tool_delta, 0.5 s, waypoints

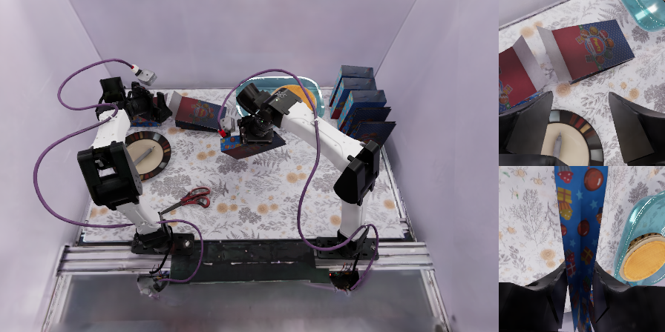R 41 735 517, -29 93 24, -10 -28 96, 27. L -299 753 658, 47 49 73, 86 -10 -49, 73. Camera 942, 1 87 49, 100 -1 0

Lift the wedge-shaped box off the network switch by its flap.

R415486457499467502473 L512462533514498475492
